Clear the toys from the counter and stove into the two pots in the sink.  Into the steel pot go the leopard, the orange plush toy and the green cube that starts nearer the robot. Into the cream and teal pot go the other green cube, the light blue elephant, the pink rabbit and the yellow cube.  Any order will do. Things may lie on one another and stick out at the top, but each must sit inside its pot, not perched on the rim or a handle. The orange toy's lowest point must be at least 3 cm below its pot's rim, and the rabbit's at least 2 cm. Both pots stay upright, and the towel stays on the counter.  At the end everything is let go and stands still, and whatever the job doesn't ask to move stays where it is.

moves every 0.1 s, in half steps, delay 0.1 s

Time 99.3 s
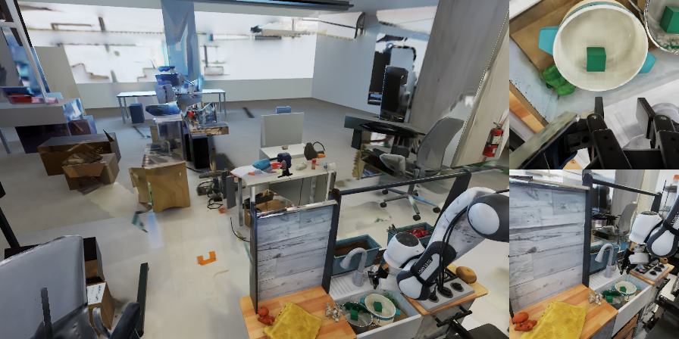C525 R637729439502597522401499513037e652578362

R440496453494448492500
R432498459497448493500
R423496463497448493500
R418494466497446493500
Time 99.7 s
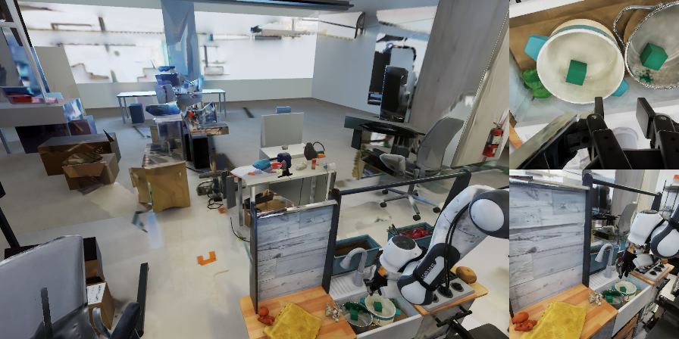C525 R628730431500598520401502487037e650576361

R413492465497446493500
R414492467498446490500
R421492468497448488500
R426494473496448486500
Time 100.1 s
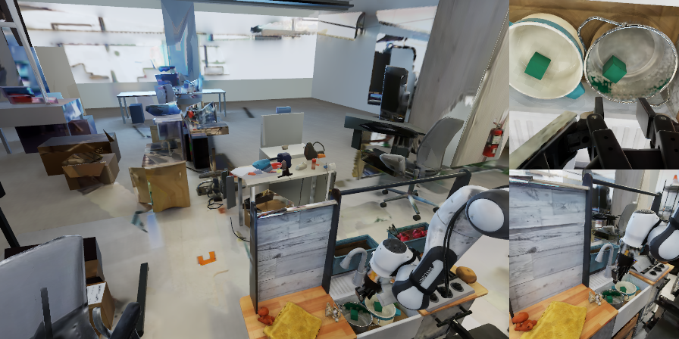C525 R613730425496598518408503461037e647575360

R427494477496448486500
R430494482497448488500
R428494487495448489500
R428496492495448489500
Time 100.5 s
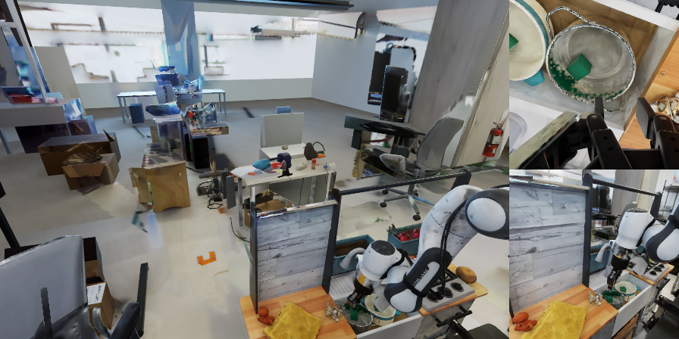C525 R601729419495599514422505438037e644575359

R429496500495452489500
R438500505496458491500
R449504508497464493500
R467510515497476495500
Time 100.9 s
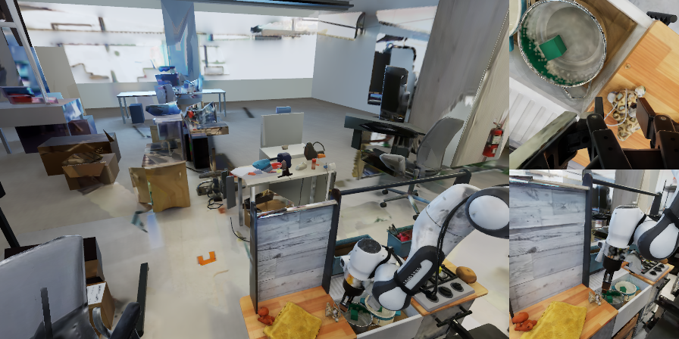C525 R591727415496599510439506421037e643575359

R473514517498482496500
R478516519498484496500
R475516518498486496500
R475514518498488496500
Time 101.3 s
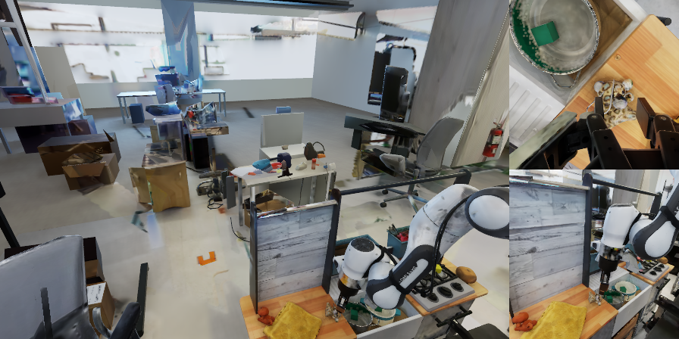C525 R587727414497600508447505416037e643575359

R475512518499488498500
R477512517499490498500
R478512519499490498500
R481512520498492496500
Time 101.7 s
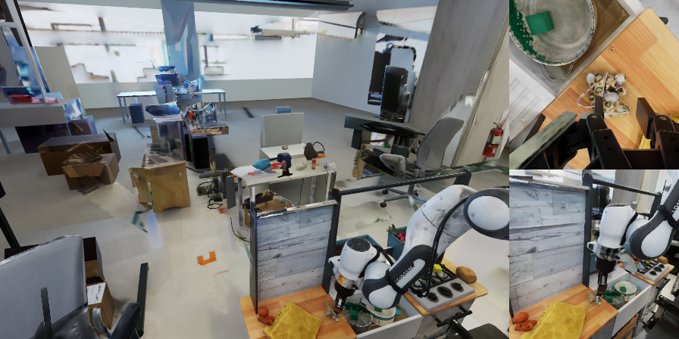C525 R584727414497600507452505412037e642576360

R485512520499494498500
R490512522
R495512522
R497512521
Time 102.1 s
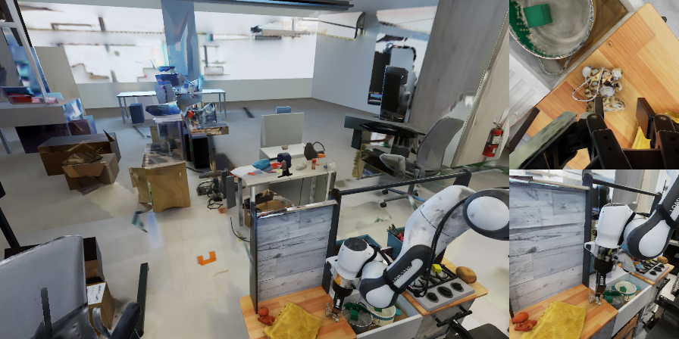C525 R583727414497600507455504411037e642577360

R497512521
R497512521
R496510520
R498508514
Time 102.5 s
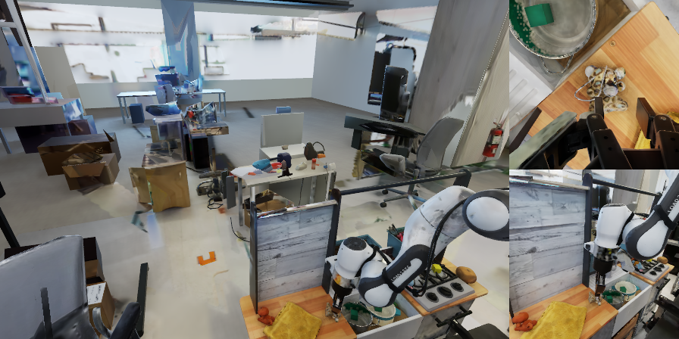C525 R583728415497600506454504411037e642578360

R499506507
hold
hold
hold
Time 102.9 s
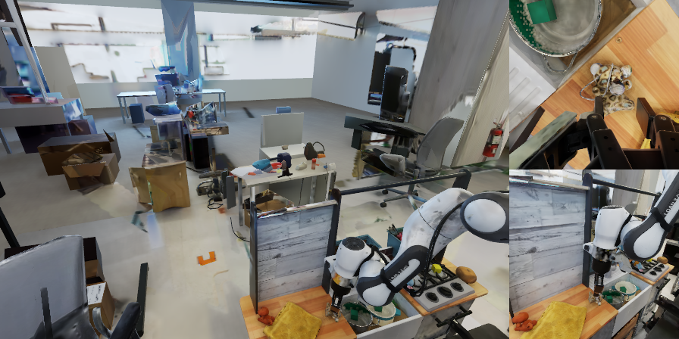C525 R582730417497600506454504411037e643580361

R501496497
R501496497
R501496497
R501496497
R502496499
R502496499
R502496499
R503516501501498497537
R502534504501496497537
R500536504502496499534
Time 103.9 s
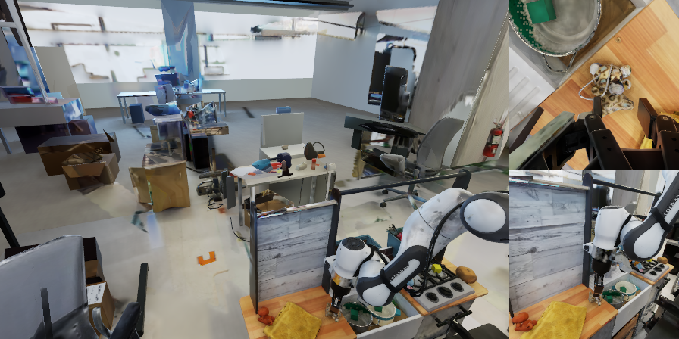C525 R582730416498600506455505411049e643581361

R499546507502496499524
R496550511502496499515
R495548513503494501506
R493546514503494501500
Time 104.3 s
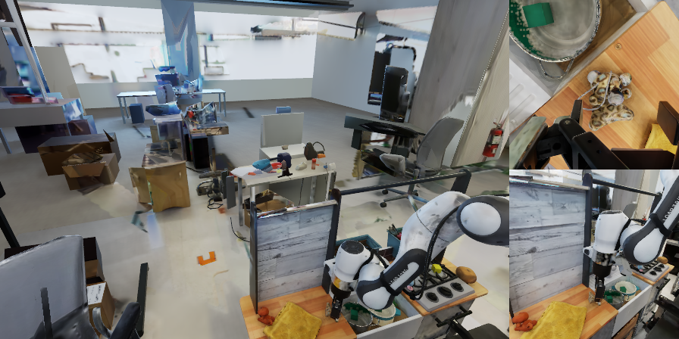C525 R583734416498600506456504410074e642584362

R492540515503494501500
R492538517504494503500
R492536517504494503500
R493536514504494503500
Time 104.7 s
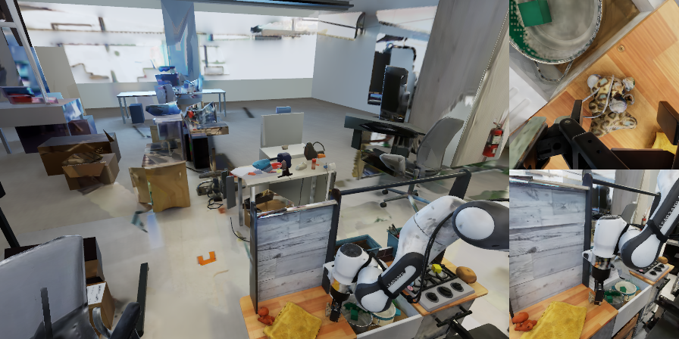C525 R583738416498600505457504410074e642587363

R493532514504496503500
R493526512
R493520512504496503500
R492516511505496502500
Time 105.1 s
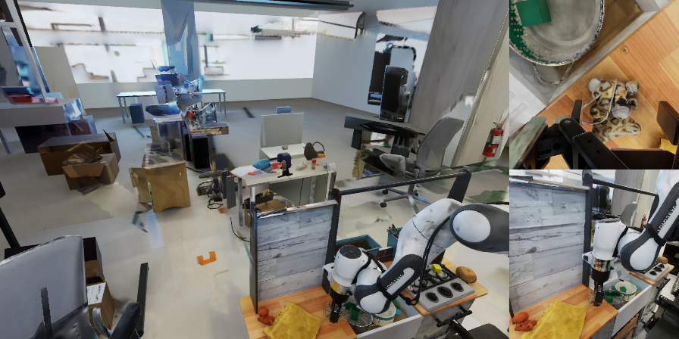C525 R583740416498600505458504410074e641589363

R492514511505496502500
R493512508
R495510504
R497506504
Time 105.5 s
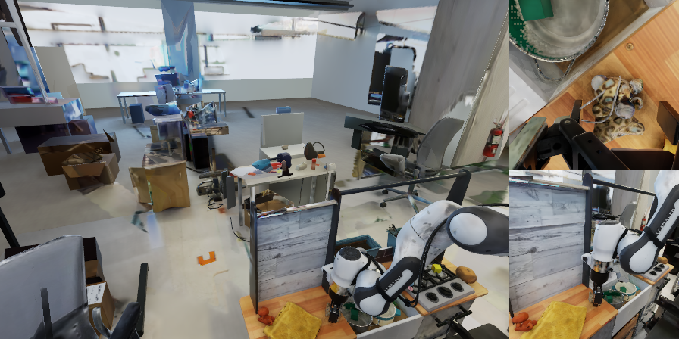C525 R582742417498600507459505409074e640591363

hold
hold
hold
hold
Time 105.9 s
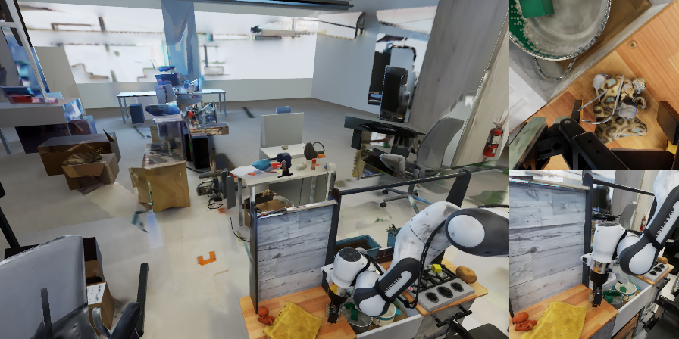C525 R582742418497600507459506409074e640591363

hold
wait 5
R501498497498500501460
R501498497498500501460
R501498497498500501460
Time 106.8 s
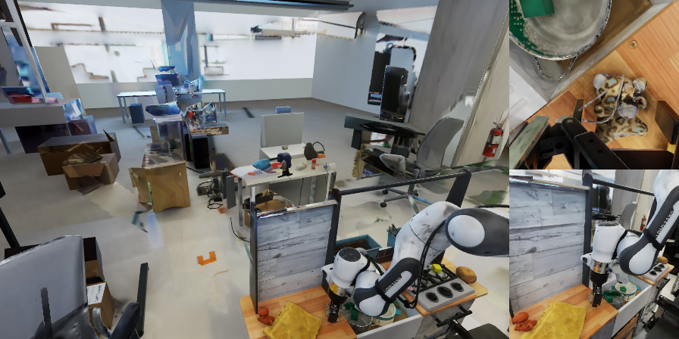C525 R582742418497600507459506409061e640591363

R501498497498500501460
R501498497498500501460
R501498497498500501460
R500498496498502501465
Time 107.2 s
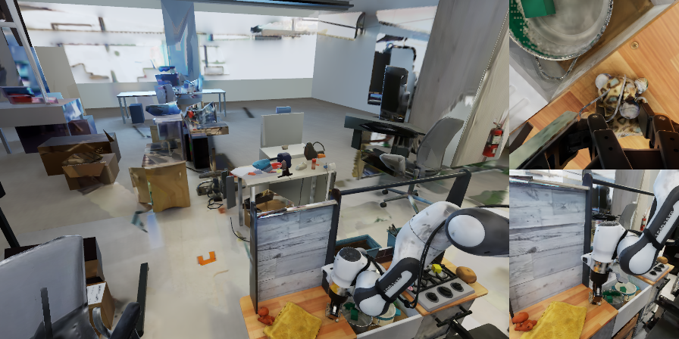C525 R582742418497600507460506409036e640591363

R500498496497502499465
R499500494497500499465
R499500494
R502500495
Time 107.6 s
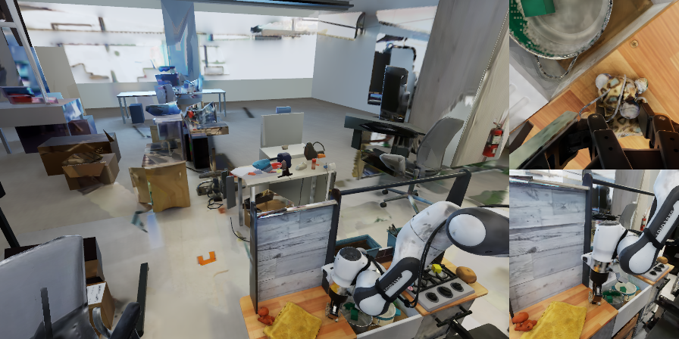C525 R582742418497600507460505409036e640591363

hold
hold
hold
hold
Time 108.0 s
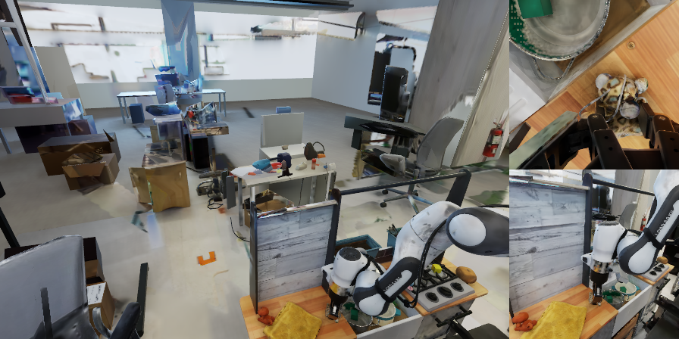C525 R582742418497600506460505409036e640591363

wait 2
R500466500
R501432497
R522408494501506502490
R541392489502512504490
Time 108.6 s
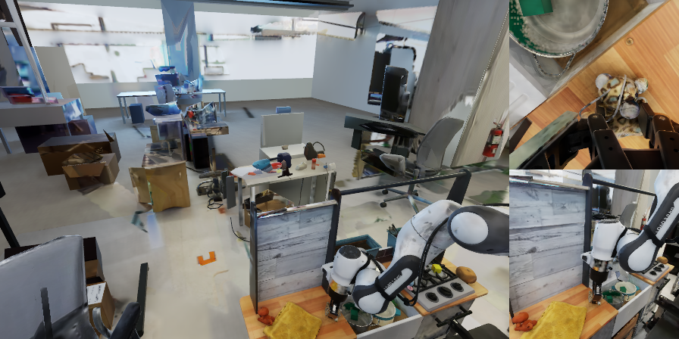C525 R581737418496600506459504409036e642588363

R575416489499522507490
R594444489495530513490
R577470490497526512490
R574486498494528516490
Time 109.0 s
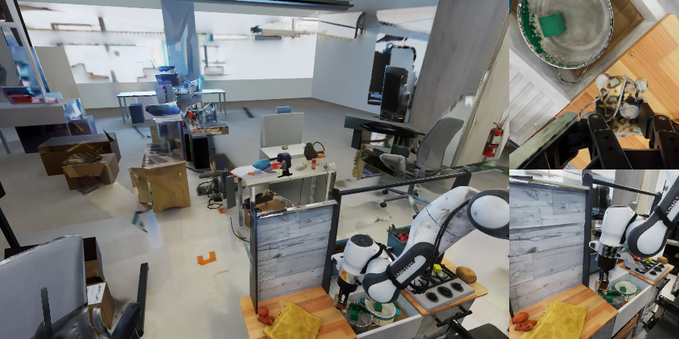C525 R593728418494600505450501414035e650579362

R570492507494530516490
R554490512493526514490
R550490521492526515490
R542490524487528515490
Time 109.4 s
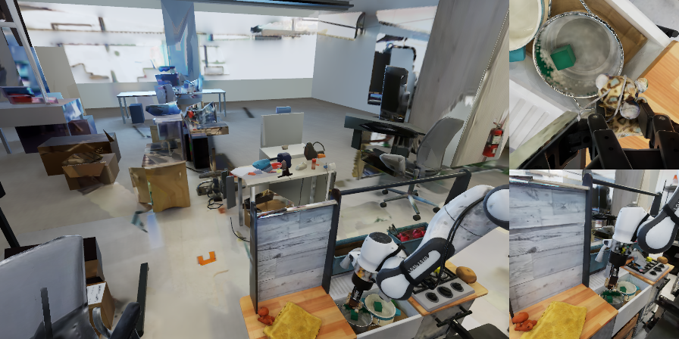C525 R604728420488599501438494422035e660578362

R538522524488524512490
R535552523491516509490
R525566521496510506490
R510576517498506505490
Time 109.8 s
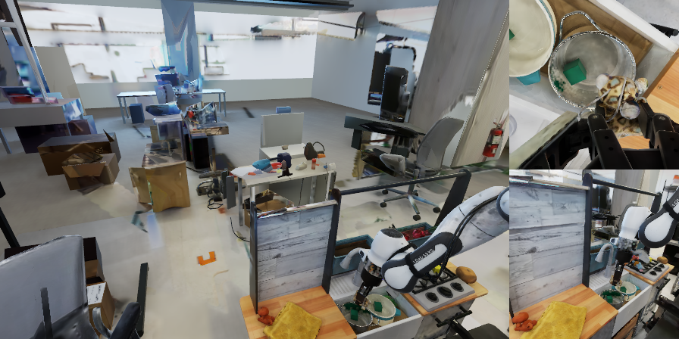C525 R611730421484599497431487429035e667580362

R501574517
R500566518
R499558522
R502550523506502499490
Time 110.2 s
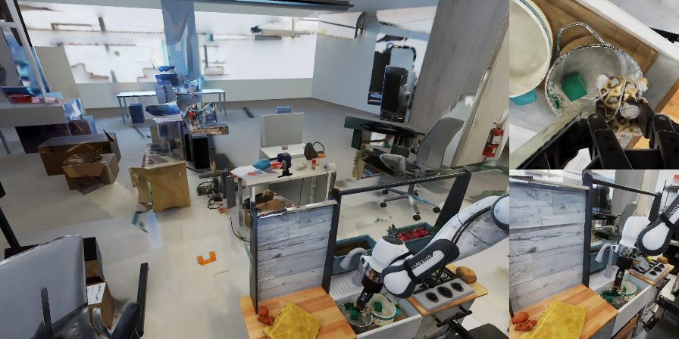C525 R612738420482598494431483430035e669587364

R500544524508502498490
R500538524508500498490
R499536522508500498490
R499534522508500498490
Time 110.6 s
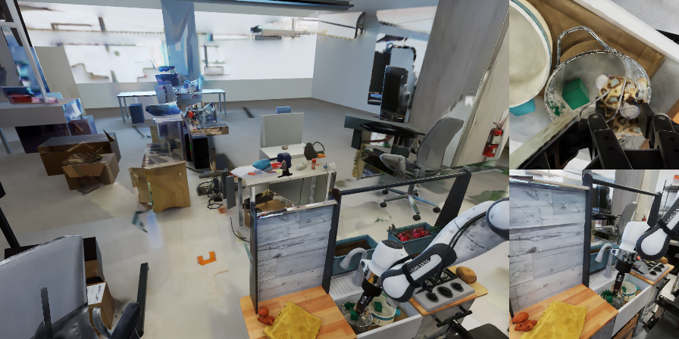C525 R612742420482598494430483430035e669591365

R501536522508500498490
R501530522508500498490
R499526522508500498490
R499520522508500498490
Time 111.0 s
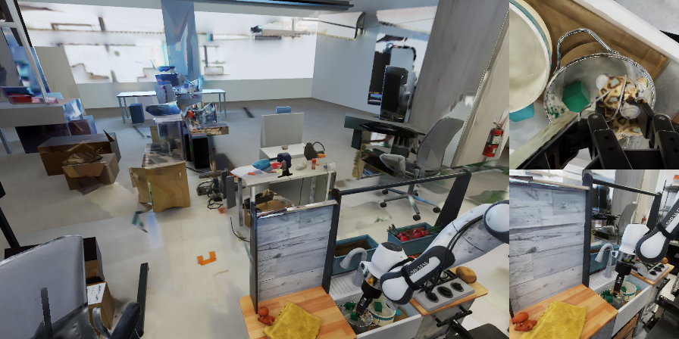C525 R612744420482598494430483431035e668593365

R499516522508500498490
R499514522508500498490
R500514520508498498490
R499514516505498497490
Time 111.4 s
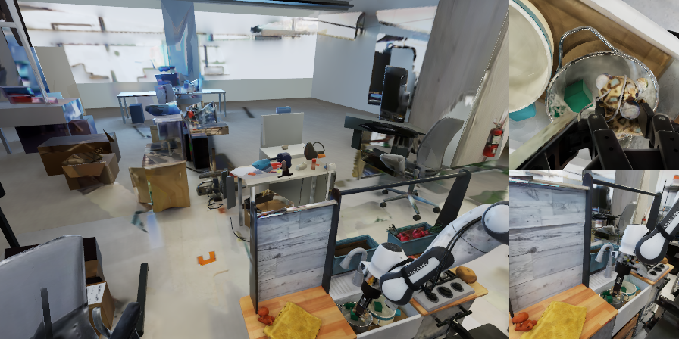C525 R612745422482598496430484430035e668594366

R499512512
R499506507
R502502504
hold
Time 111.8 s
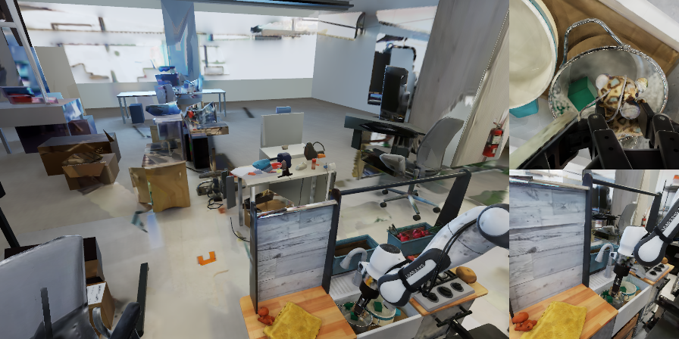C525 R612747423483598497431486429035e666595366

R504498498
hold
hold
hold
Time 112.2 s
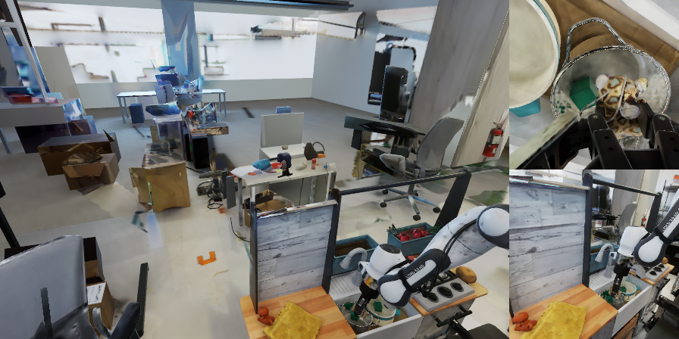C525 R612747423483599498431486429035e666595366

hold
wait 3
R502514495
R504530494
R504532494
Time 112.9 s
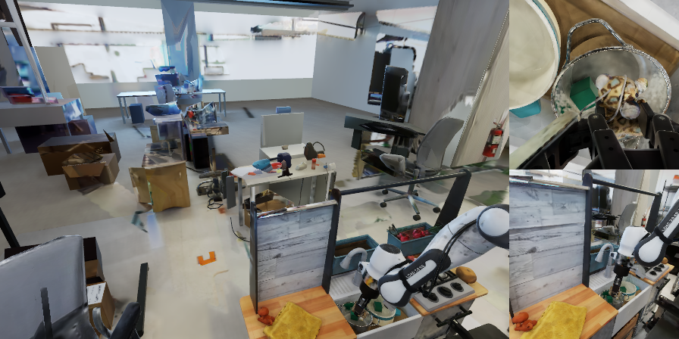C525 R612747423483599497430486430035e666596366

R503538496
R501538502
R501536506
R499532507
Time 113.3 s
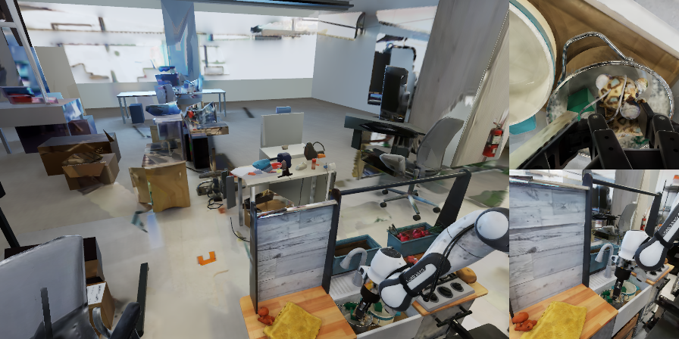C525 R613752421483598496430485430035e666599366

R500530509
R500528509
R500528509
R499526507
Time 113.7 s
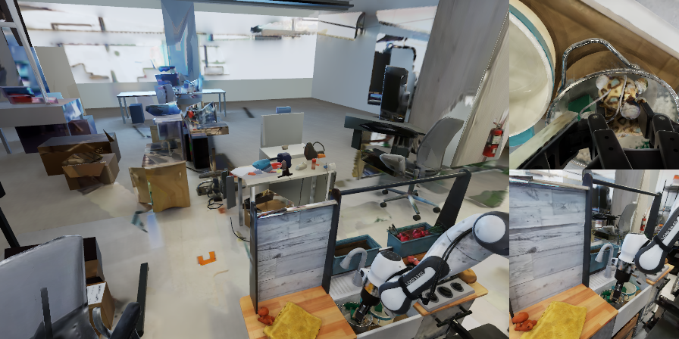C525 R614755421483598496429485431035e666602367

R499522507
R497516508
R498512510
R498508510
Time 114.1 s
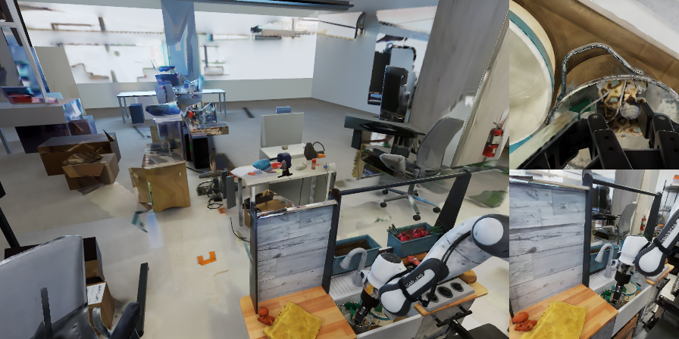C525 R614757421482598496429485431035e666603367

R497508508
R496508506
R497506504
R499504503
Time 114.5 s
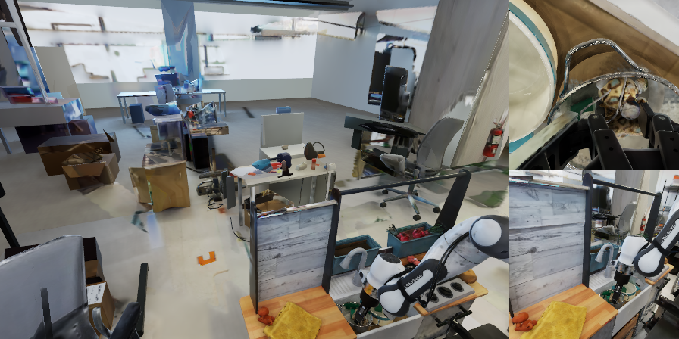C525 R613757422483599497430486430035e665604367

hold
hold
hold
hold
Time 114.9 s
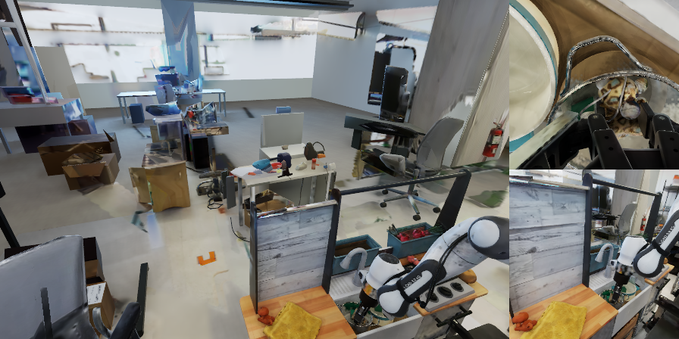C525 R614758422483599498431487429035e665604367

hold
hold
R499498498498502501514
R499498498498502501514
R499498498500502500514
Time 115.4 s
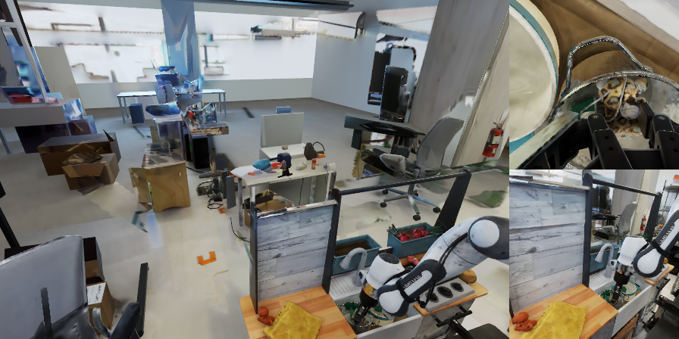C525 R614758422483599497430486430041e665604367

R499498498500500500508
hold
hold
hold
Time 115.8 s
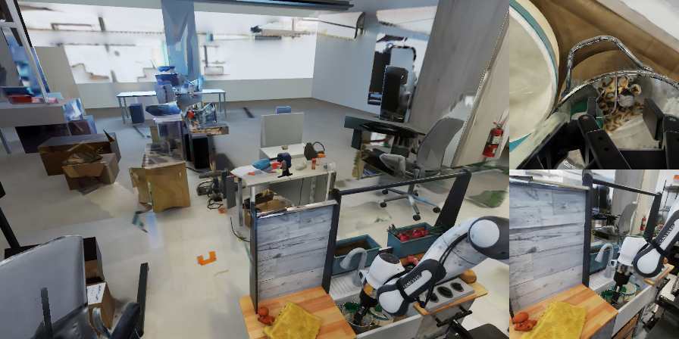C525 R613758422483599498430486430049e665603367

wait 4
R498466496
R499434498
R494388496
R488352493
R466342485500504500500
R445346473500506500500
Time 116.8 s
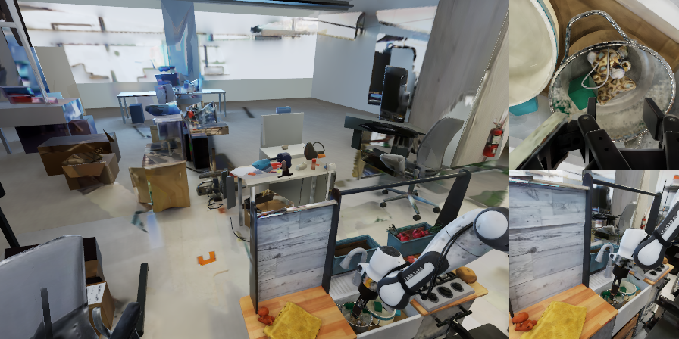C525 R609743425481598501431487429049e664593366

R432382463502510499500
R422416461504510498500
R420442465506512499500
R442466476505510497500
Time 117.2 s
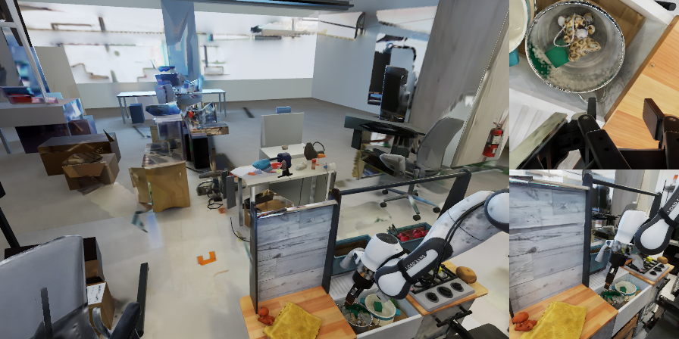C525 R596728421479598504429487430049e660581363

R446478483507512497500
R443484491508512498500
R430486493511512499500
R446488494508510498500
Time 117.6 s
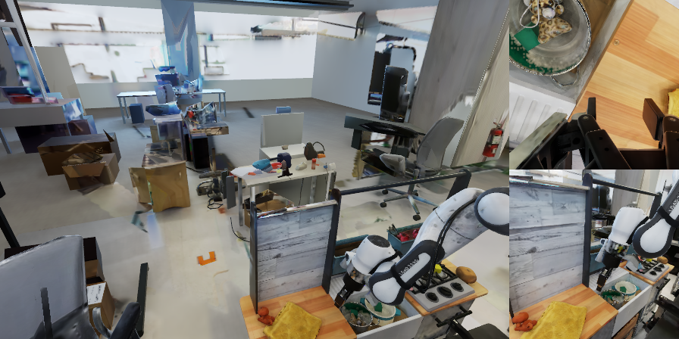C525 R585727419478597508427489433049e650579362

R440490495508510498500
R433488498508512498500
R421490501511512499500
R438492505508510498500
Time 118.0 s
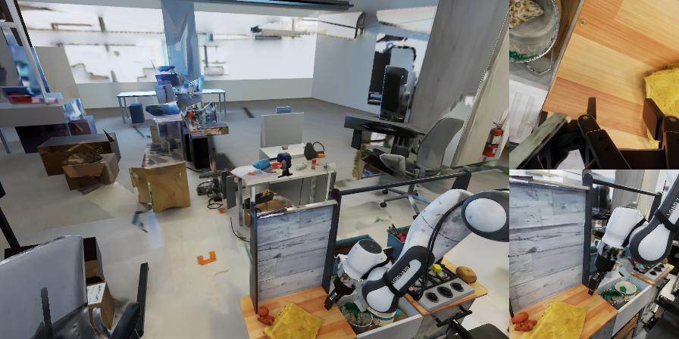C525 R575726416478597512425491435049e640578360

R432492505508510498500
R427494505509510500500
R419494507512512501500
R436498505509510500500
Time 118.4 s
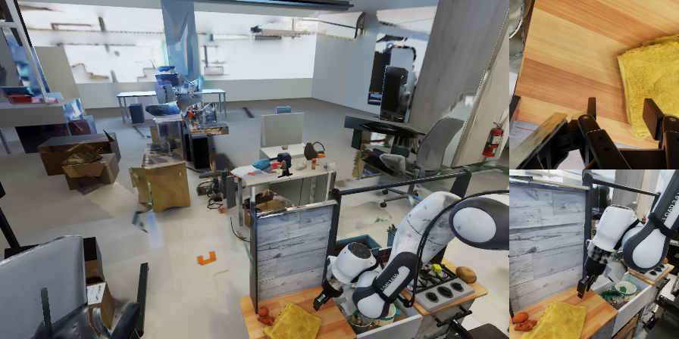C525 R564725415477596517423493437049e630579356

R429502504509510500500
R423504505509510500500
R414506505510512502500
R430510506510510502500
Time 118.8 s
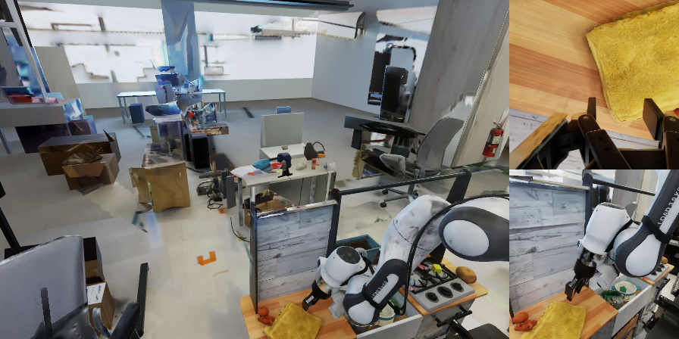C525 R553724414478595522421495439049e620579351

R425514504510510502500
R420516504510510502500
R410516505510512502500
R427516505508510503500
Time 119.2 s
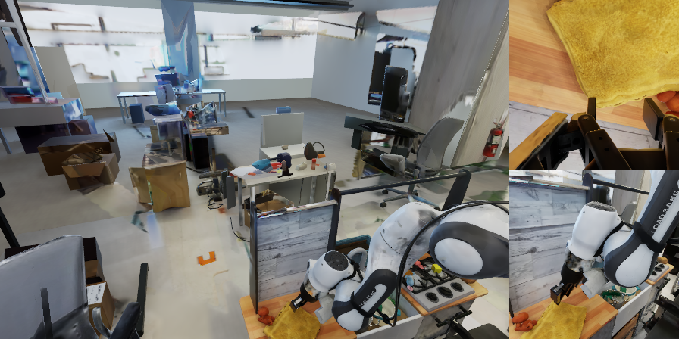C525 R541723413477594527419497442049e611582346

R423516505508510503500
R421518506510510502500
R417518508510510502500
R430518506509508500500
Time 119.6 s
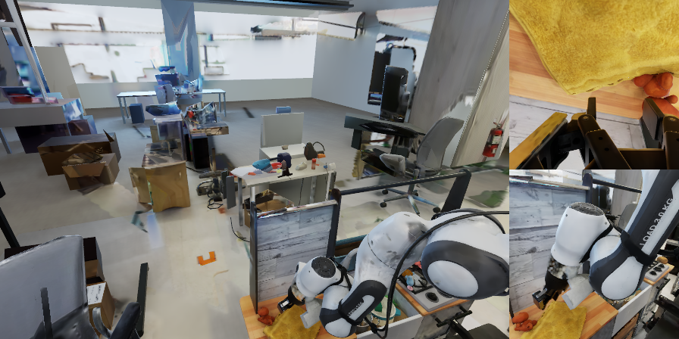C525 R529723412476592532417497444049e603585341

R435520504506508499500
R446520508506508499500
R454518510505510497500
R461518511505508497500
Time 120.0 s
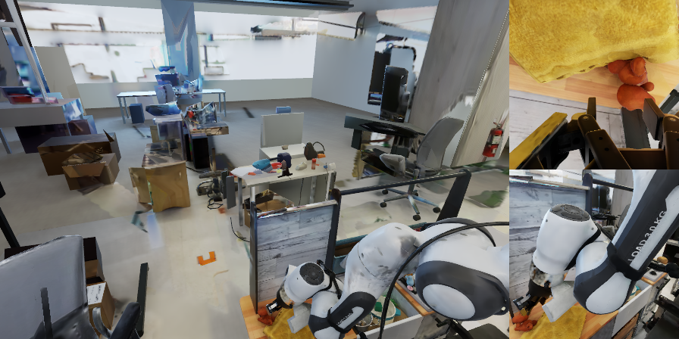C525 R520723411475590535416498446049e598589336

R467518509505508496500
R473518508503508496500
R479520508503508496500
R482518508503506496500
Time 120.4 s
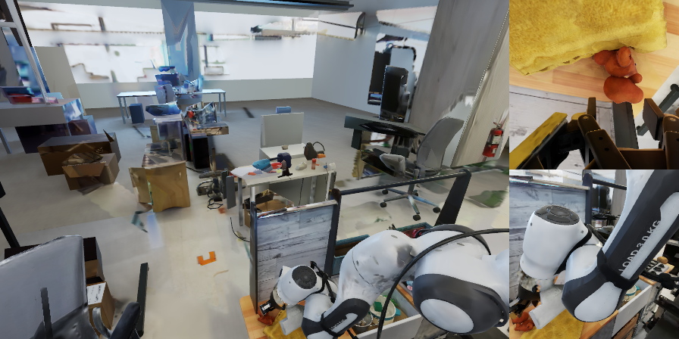C525 R515723410475589537415498447049e595592334

R484518508503506496500
R484518508501506497500
R488518508501506497500
R494518507500506496500
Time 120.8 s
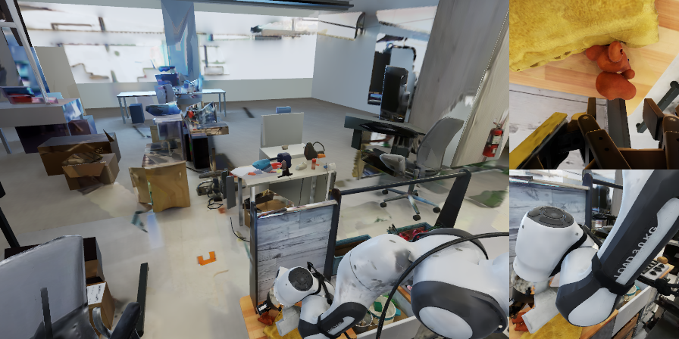C525 R512723410475589538415498447049e594594333

R499518507500506496500
R502518508500506496500
R503518507500506496500
R503518507500506496500
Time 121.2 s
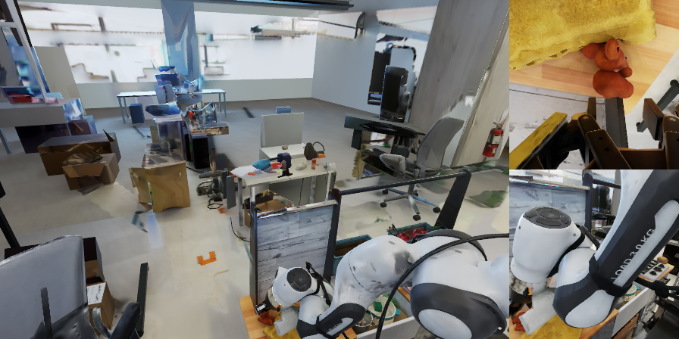C525 R512723411475589539415499448049e594595332

R502516504
R499510503
R499506503
hold
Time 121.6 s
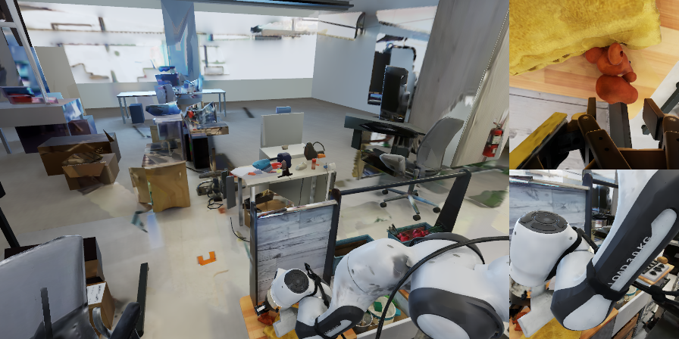C525 R512726411477589539414500450049e593596332

hold
hold
hold
hold
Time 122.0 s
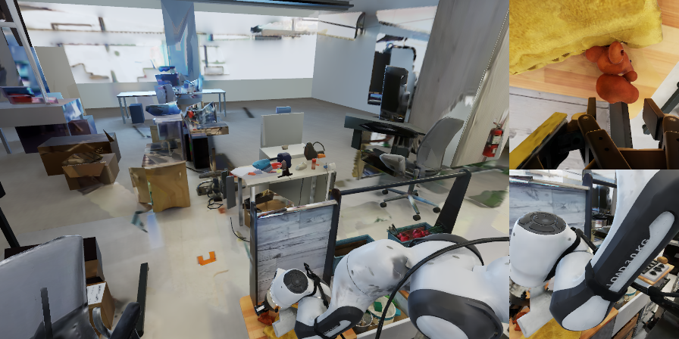C525 R512726412477589539413500450049e593597332

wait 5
R497516504500500500525
R493532510500500500525
R492534511500500500522
R487540515500498500513
